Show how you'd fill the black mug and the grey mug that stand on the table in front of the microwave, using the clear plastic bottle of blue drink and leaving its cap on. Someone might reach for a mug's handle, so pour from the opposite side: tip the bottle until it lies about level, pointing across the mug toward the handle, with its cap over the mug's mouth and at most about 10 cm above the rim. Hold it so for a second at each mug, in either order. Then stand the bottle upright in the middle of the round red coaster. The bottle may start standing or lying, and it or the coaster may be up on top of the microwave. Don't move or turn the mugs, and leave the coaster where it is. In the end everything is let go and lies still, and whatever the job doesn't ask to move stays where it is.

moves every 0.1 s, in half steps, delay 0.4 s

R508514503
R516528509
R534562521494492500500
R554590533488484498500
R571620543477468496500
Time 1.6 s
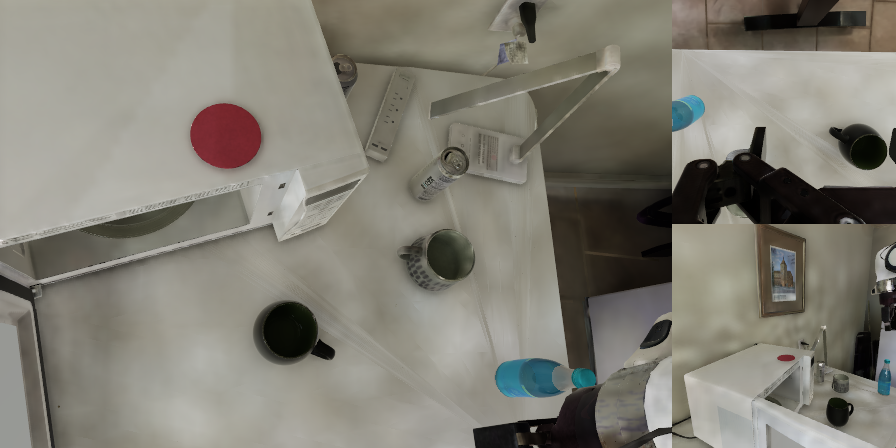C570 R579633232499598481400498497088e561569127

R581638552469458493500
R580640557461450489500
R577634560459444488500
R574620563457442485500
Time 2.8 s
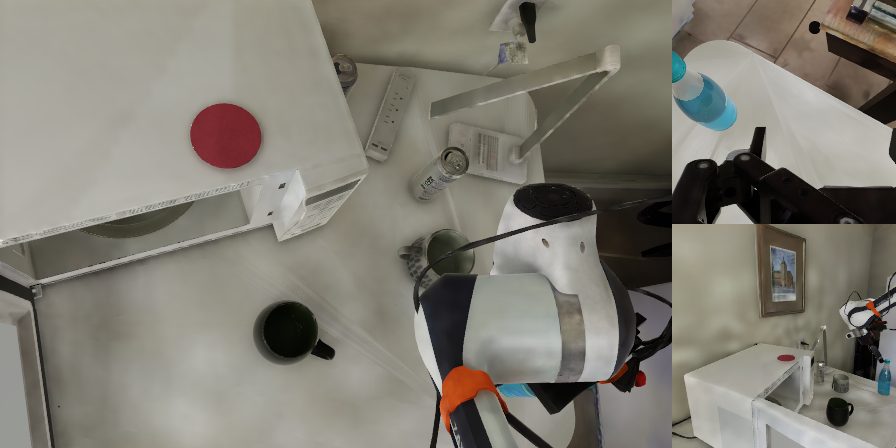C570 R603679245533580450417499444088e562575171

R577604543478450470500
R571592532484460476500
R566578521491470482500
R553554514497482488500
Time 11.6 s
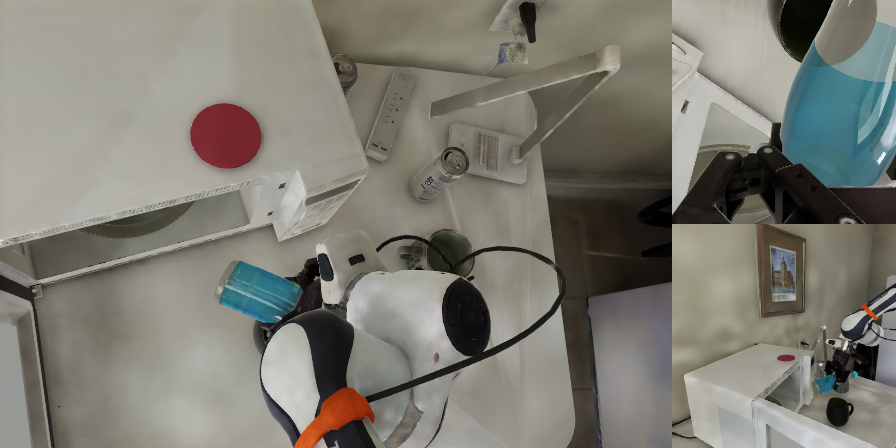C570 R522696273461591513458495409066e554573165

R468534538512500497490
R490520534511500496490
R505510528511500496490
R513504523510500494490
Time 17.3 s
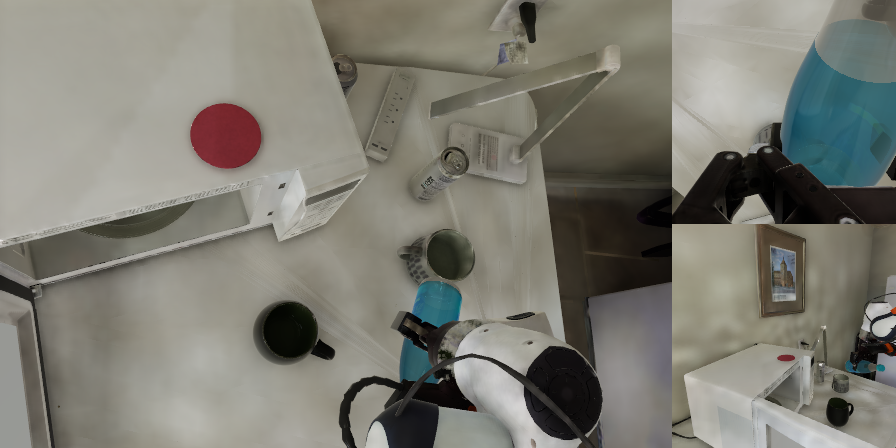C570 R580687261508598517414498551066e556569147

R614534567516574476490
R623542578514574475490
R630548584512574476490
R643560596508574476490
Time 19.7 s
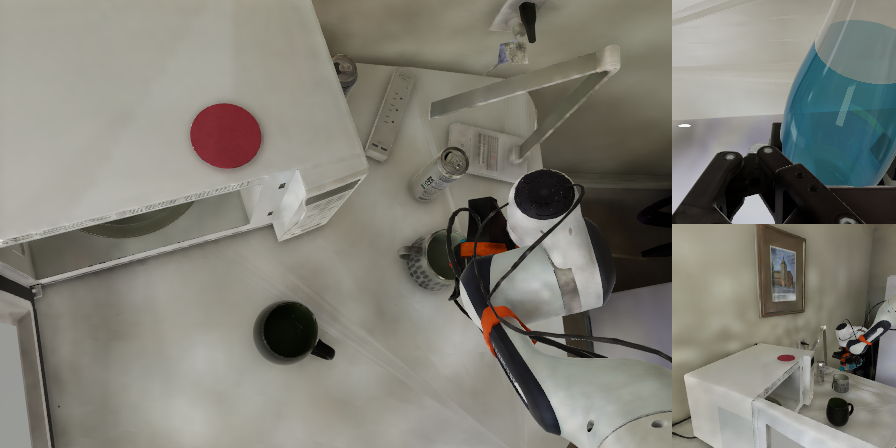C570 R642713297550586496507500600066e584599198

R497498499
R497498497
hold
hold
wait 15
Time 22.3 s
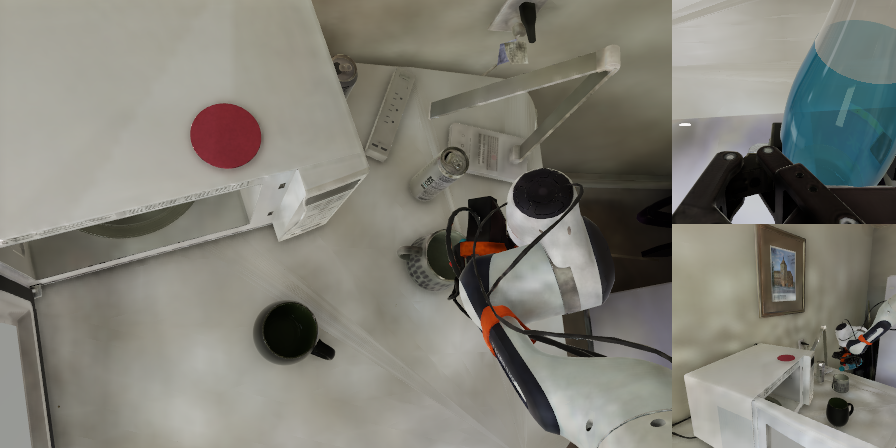C570 R641712297551586496508500600066e584599198

R384368511498494522490
R382372512498494527490
R381380515499492530490
R382386523501492534490
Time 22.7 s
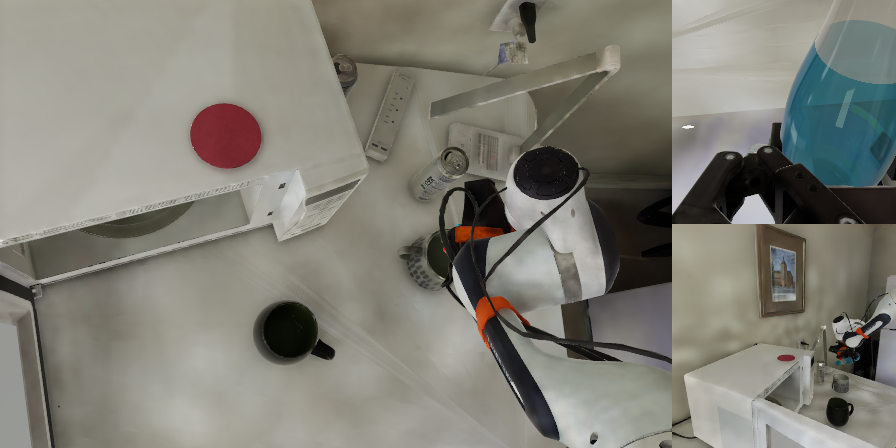C570 R632699300548588497509499600066e580594194

R380390528500492539490
R378394533501492540490
R374396539502492544490
R371400542503492546490
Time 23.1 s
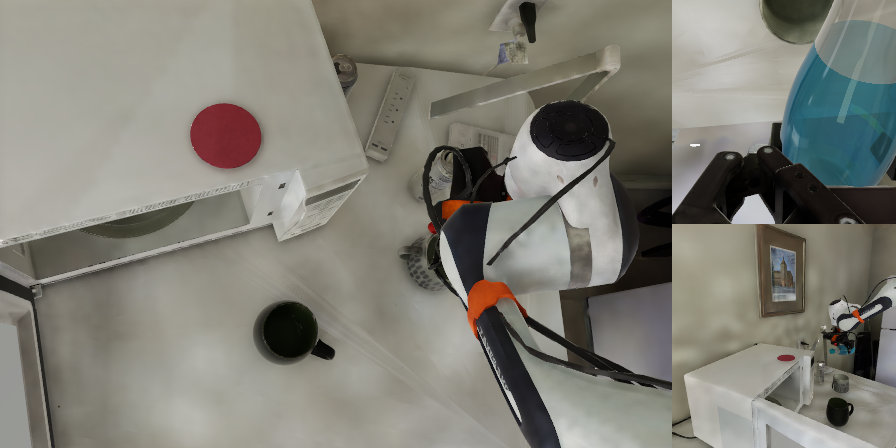C570 R612680301537593498508499600066e574586188

R369404543502490549490
R368406546503490551490
R365410549502490555490
R362416554503492557490
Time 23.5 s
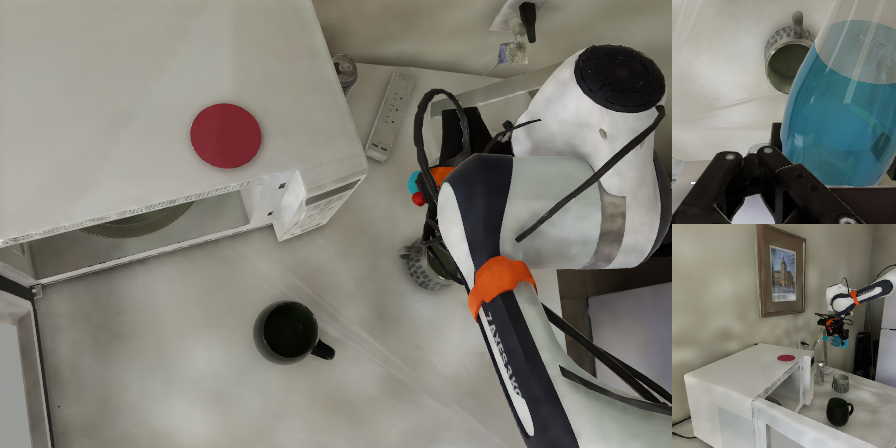C570 R592663303519598499507500600066e571583185

R359424558503492561490
R359430562503492563490
R355438563502492566490
R353442564503492568490
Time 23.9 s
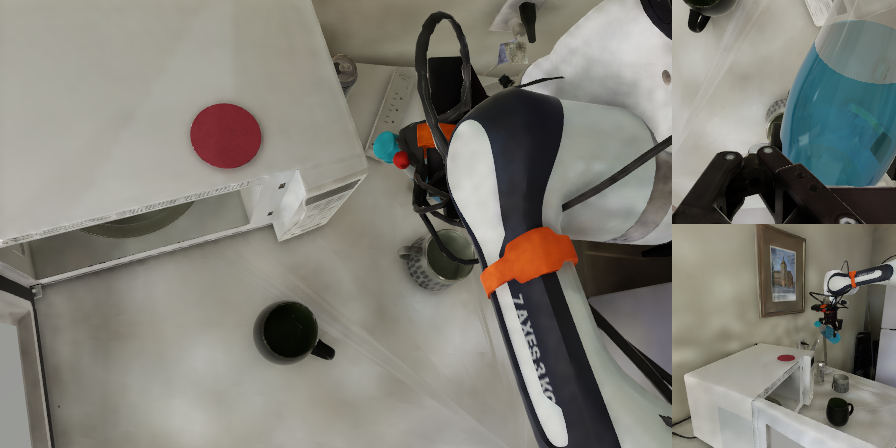C570 R570648305495600499504501600066e569584186

R349450564502494570490
R347456565501496573490
R346474563499498574490
R344488563498500576490
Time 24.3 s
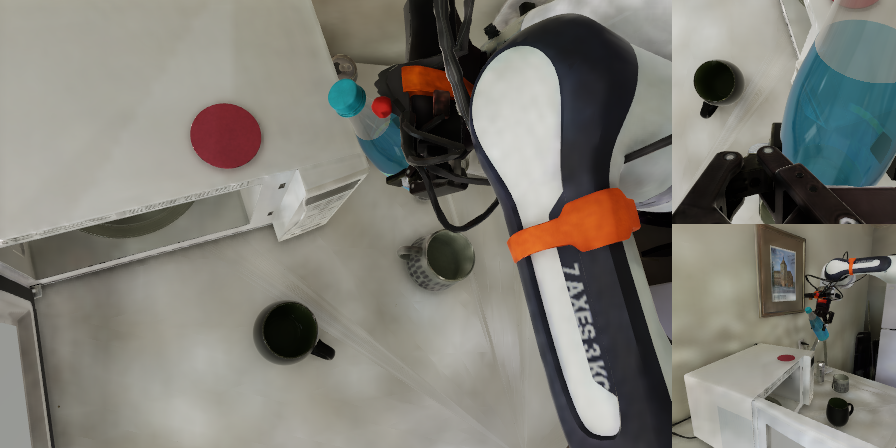C570 R546637309466594499499501600066e569588192

R362522565497502570490
R382548566499504563490
R422570559501504547490
R453578551503506535490
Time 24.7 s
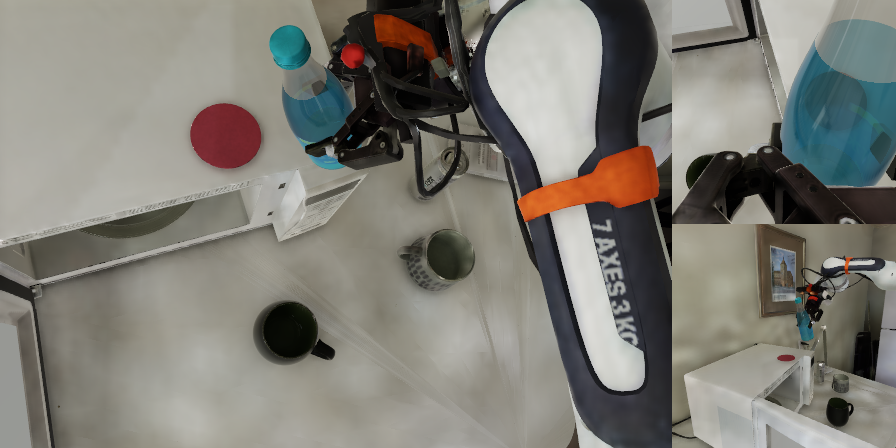C570 R520630313437578495493501600066e569595199

R482566541504506522490
R499552537506508515490
R509536533506508510490
R512528532506508509490
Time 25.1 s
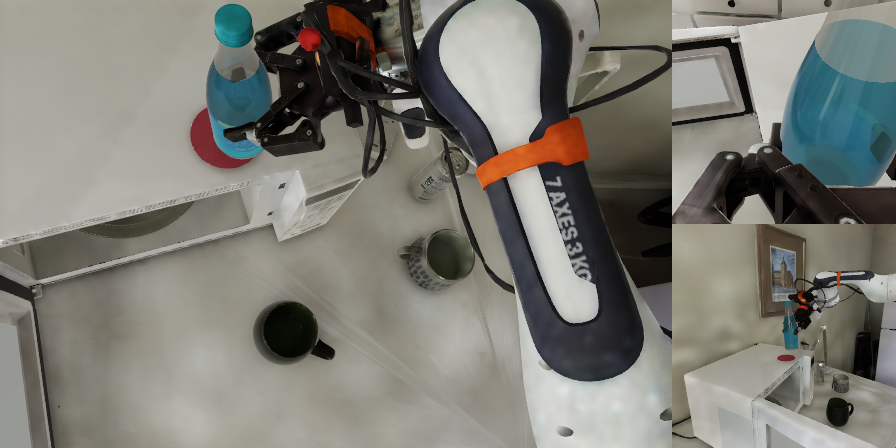C570 R500637317419558491491503600066e570601204

R516518530506508509490
R517512532506510509490
R519508533506510509490
R519506533505510507490
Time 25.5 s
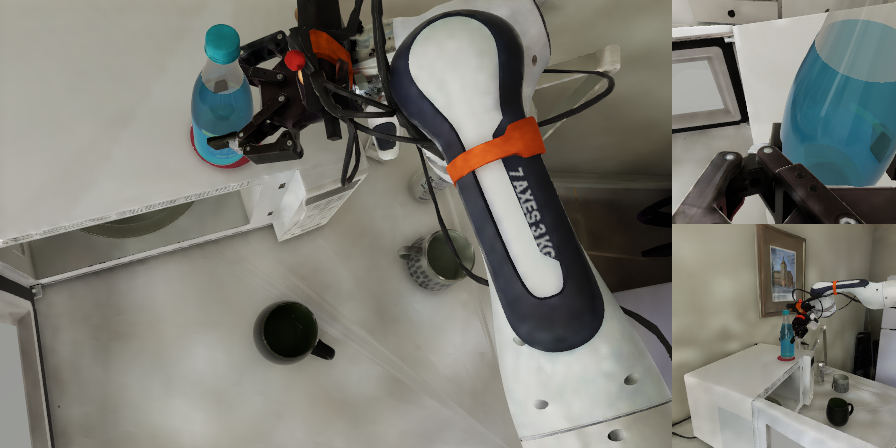C570 R497645318416553490490503599066e570604206

R521504531505508507490
R519504531507508506490
R517506528504508505490
R512506519503506503490
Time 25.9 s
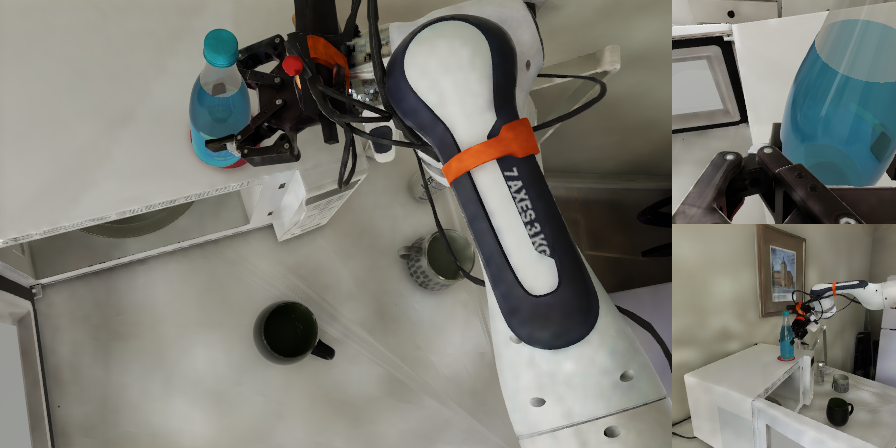C570 R497647318416553490490503599066e570604206

R504504509
R500502504
hold
hold
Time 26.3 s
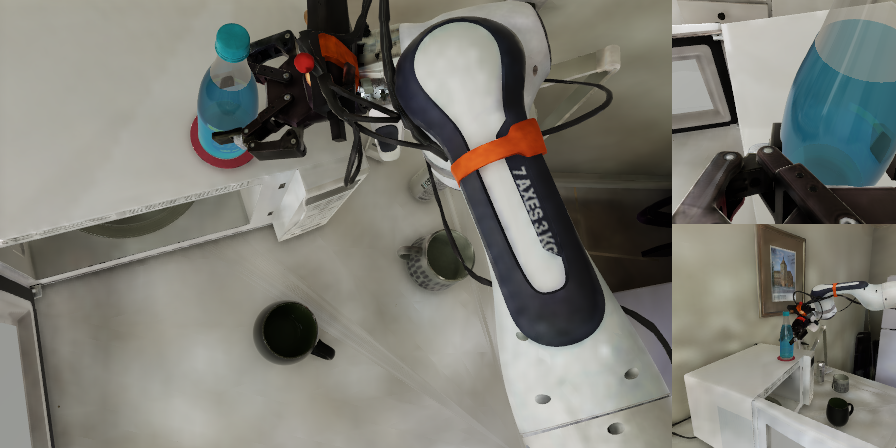C570 R499647321414551494493501600066e571605206

hold
hold
hold
hold
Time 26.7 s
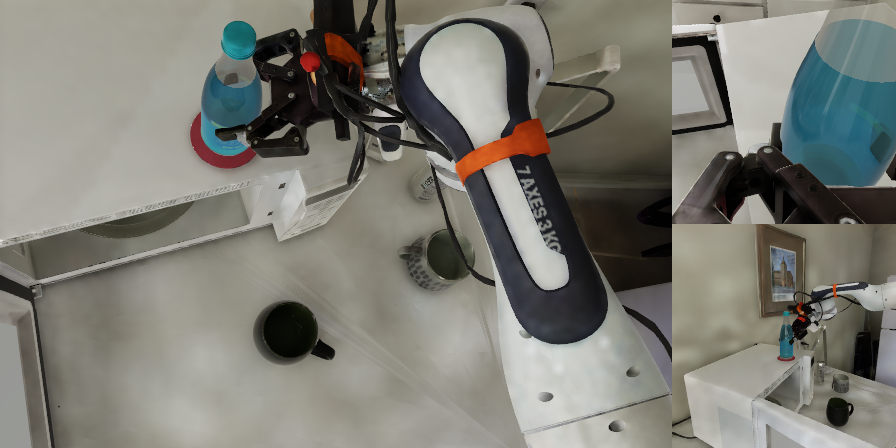C570 R499647322414550495494500600066e572605206

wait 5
R501502497500498500522
R501502497500498500522
R501502497500498500522
R501502497500500500514
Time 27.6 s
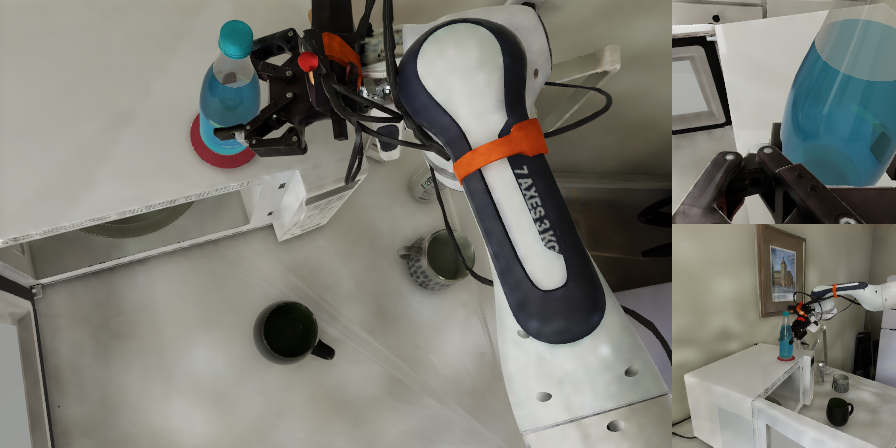C570 R499647322414550495494500600066e571605206

R504502499499500498505
R504502499
R504502499
R504502499
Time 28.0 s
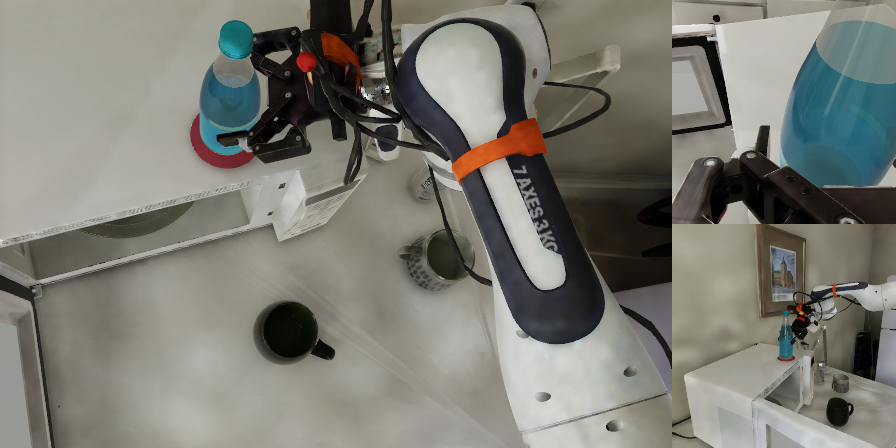C570 R499647322414550495494500600085e571605206

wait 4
R513492499
R523486499
R552468501
R576450502
R595438501
R604432502
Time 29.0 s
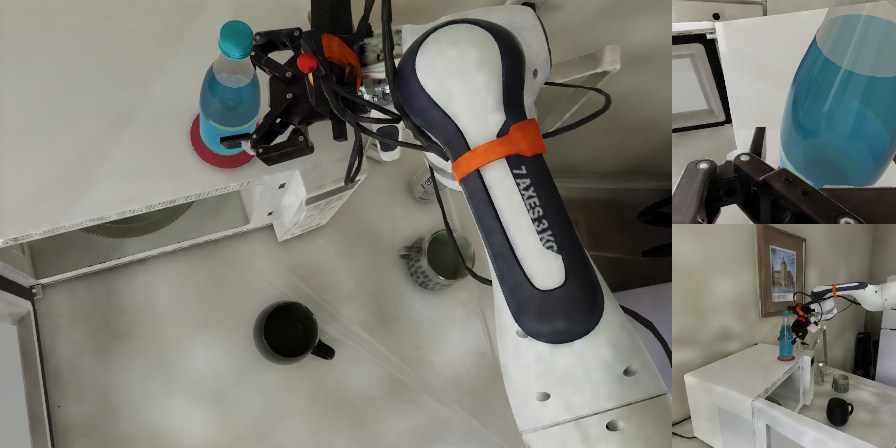C570 R499648322414551495494500600088e572605206

R593438502
R579448503495498504500
R554462507495498504500
R536476509493500505500
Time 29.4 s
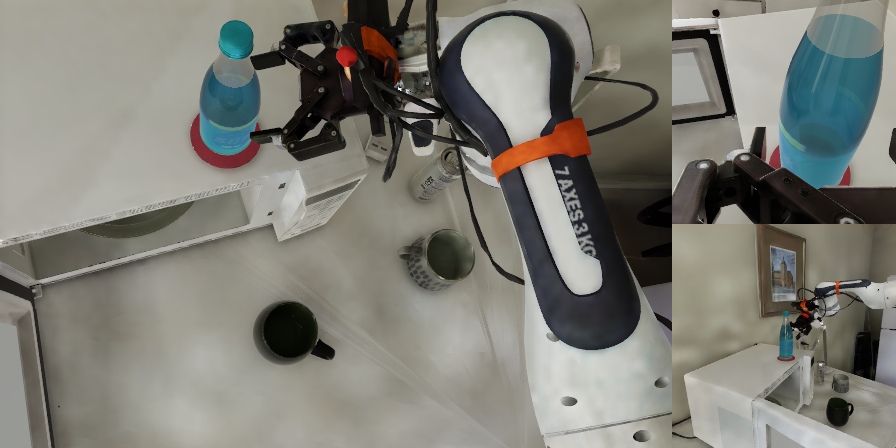C570 R509642323415552496494498600088e574605206

R519490510493500505500
R509496507493500505500
R505498507495500504500
R500498506495500504500
